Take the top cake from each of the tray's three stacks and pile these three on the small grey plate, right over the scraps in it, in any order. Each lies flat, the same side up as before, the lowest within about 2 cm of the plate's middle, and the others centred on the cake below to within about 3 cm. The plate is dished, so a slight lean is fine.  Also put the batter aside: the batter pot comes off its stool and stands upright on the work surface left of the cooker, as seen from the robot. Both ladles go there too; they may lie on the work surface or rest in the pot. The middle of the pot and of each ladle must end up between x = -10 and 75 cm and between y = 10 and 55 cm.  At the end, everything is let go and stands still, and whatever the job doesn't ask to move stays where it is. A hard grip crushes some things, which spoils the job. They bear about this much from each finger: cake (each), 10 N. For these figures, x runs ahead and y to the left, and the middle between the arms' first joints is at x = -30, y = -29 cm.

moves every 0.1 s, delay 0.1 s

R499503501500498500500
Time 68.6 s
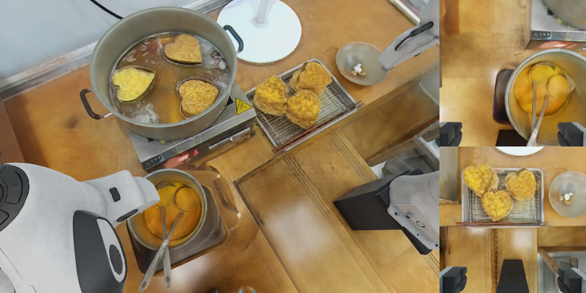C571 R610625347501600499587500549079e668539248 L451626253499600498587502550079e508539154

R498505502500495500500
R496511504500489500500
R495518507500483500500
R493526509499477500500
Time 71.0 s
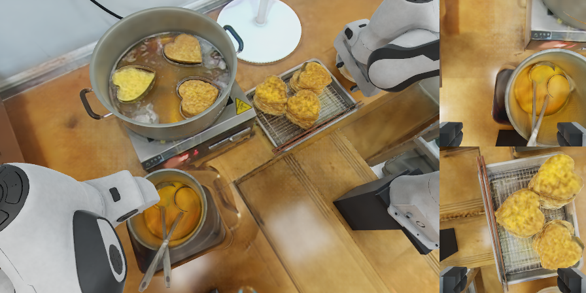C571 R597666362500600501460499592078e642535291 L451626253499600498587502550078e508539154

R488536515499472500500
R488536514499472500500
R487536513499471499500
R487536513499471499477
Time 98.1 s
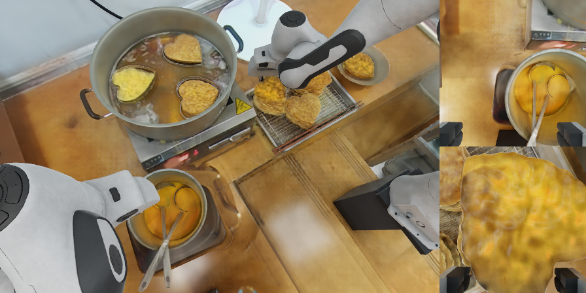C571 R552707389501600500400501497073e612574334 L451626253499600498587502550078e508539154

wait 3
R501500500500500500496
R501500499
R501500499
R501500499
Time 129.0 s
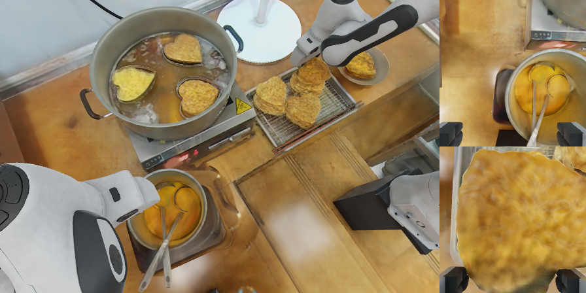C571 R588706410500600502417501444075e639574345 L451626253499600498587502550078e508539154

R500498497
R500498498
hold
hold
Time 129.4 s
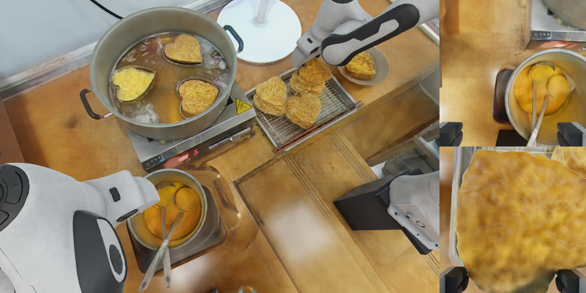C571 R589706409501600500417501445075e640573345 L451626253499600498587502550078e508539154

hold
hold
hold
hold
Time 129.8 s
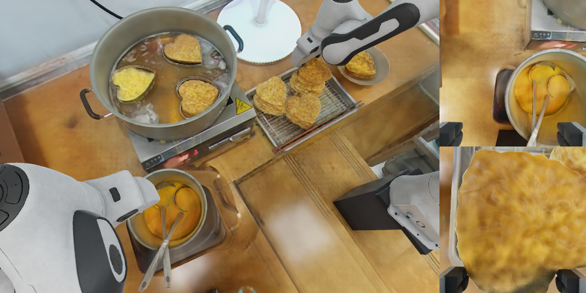C571 R588706409500600500416500445075e640573345 L451626253499600498587502550078e508539154

hold
R505500502
R511499505
R524497510
R536496514
R544497516
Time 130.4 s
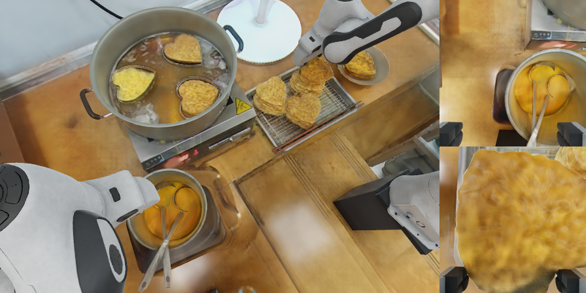C571 R593705411500600500416500445075e642573345 L451626253499600498587502550078e508539154

R547498517
R546500516
R545501516
R543501516
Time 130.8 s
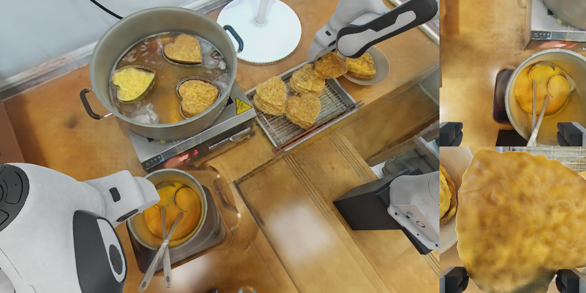C571 R608704417500600500416500445075e649572345 L451626253499600498587502550078e508539154

R543502517
R531502514
R531502515
R532503517
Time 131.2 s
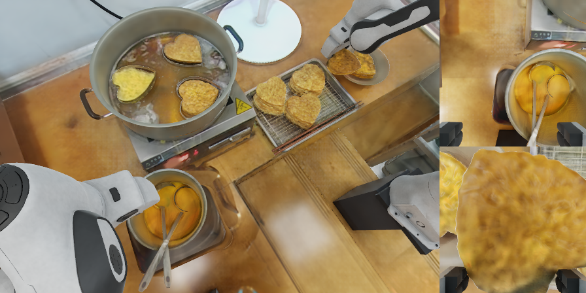C571 R620704420500600500416500445075e656572345 L451626253499600498587502550078e508539154

R537503520
R530504518
R530507519
R528510519
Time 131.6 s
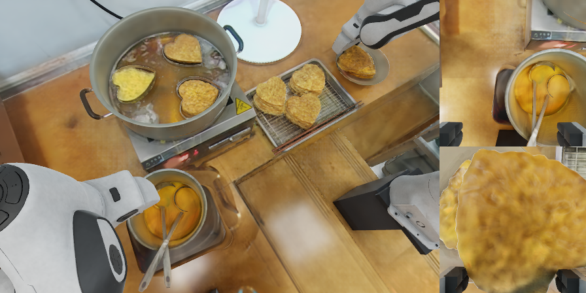C571 R631703424501600500416501445075e660573345 L451626253499600498587502550078e508539154

R526512519
R520513517
R516516515
R512517513
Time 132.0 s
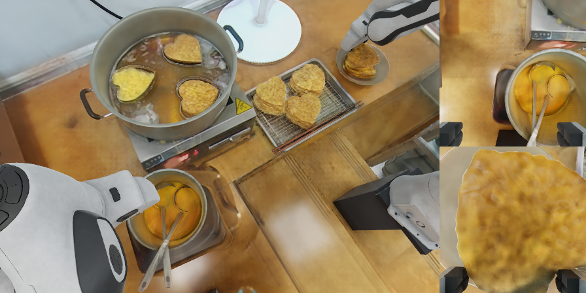C571 R639704426501600500416501445075e664574345 L451626253499600498587502550078e508539154

R510518513
R509517512
R509516512
R508515511
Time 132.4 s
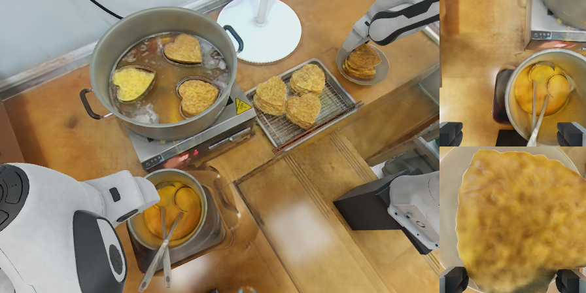C571 R641707428500600499416500445075e665576346 L451626253499600498587502550078e508539154

R507516511
R506517510
R505518509e507519508
R504516509501499500514e507518507
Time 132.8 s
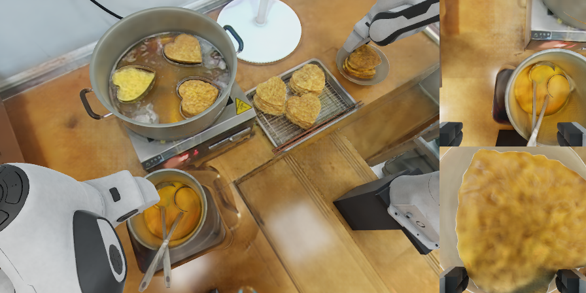C571 R642709428500600499416499445075e666578347 L451626253499600498587502550078e508539154

R503513509
R502511509
R502509509
R501509508
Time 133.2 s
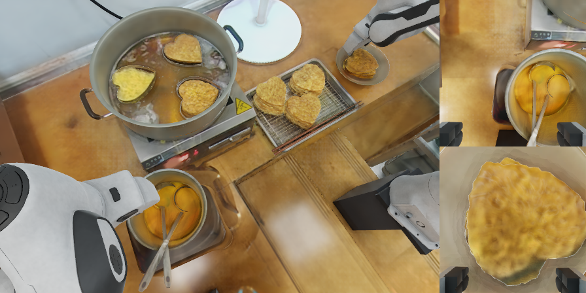C571 R643710429500600499416499445076e667580347 L451626253499600498587502550078e508539154

R501508507
R501507505
R500504503
hold
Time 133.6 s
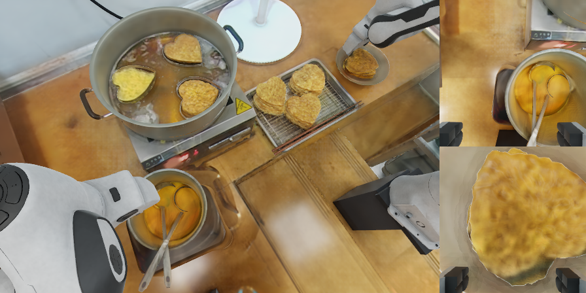C571 R643712430500600500417500444076e668582348 L451626253499600498587502550078e508539154

hold
R499498499
R500498499
R500498498
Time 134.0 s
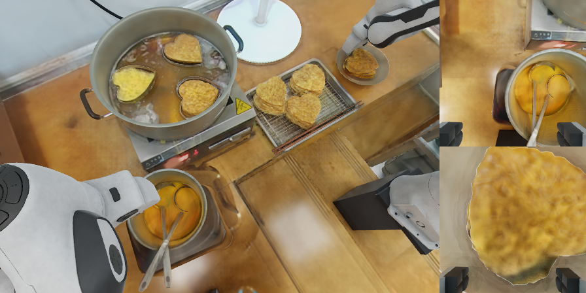C571 R643712431499600500417500444076e668583349 L451626253499600498587502550078e508539154

R501498498
R501498498
R501498498
R501498498
R501498498
R499493501 L500501502500503499464
R497488503 L500503504500505499464
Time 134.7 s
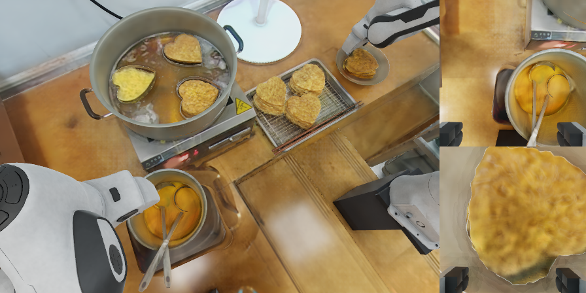C571 R643712431500600500417500445076e668582348 L451626253499600498587502550065e508539154

R497474503 L501506508500511497478
R497462502 L501510513500517496500
R499459501 L501514519499522494509
R500462497 L500516524500525493500
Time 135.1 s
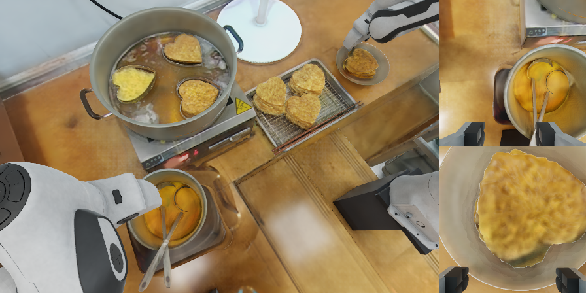C571 R642704433501600501417501444076e668579347 L451628253501600497593500538042e506538156

R500475494 L499517528500527492500
R499487492 L498518530500528492500
R498496492498501502500 L498518531499528492500
R497500493498501502500 L498518531499528492500
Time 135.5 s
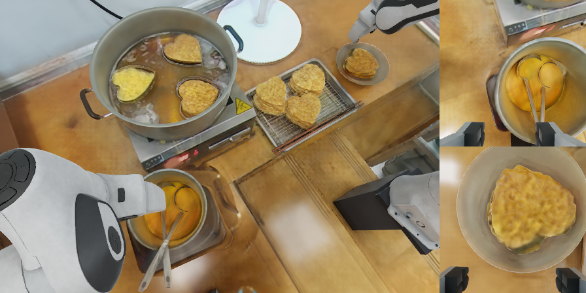C571 R643698433502600501417502444076e668574344 L452632258506600496599494511042e499535162

R498500496e506500499 L498518531499528492500
R499499498e507501499 L498519531500528492500
R500498501 L498519531500528493500
R501499502 L498519531500528493500
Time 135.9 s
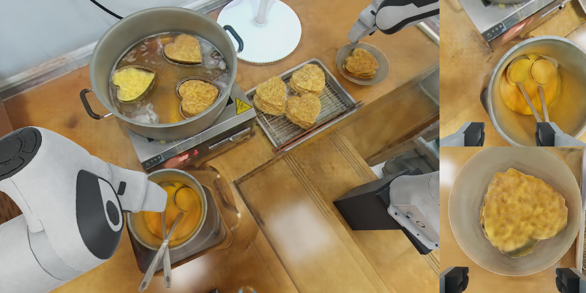C571 R642698431500600499416499445076e669574344 L452637264511599492598487483042e493533171

R501501502 L498519531500528493500
L498519531500528492500
L497519530500526493500
L497518528499524493500
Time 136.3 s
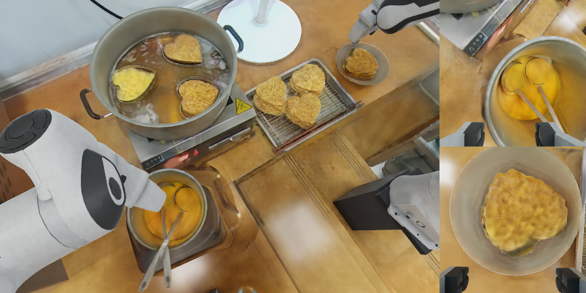C571 R642698431500600500417500445076e669574344 L453641270515598488588481457042e489533180

L497515524499520494500
L498513521499517495500
L498510518499514496500
L498509517499513496500
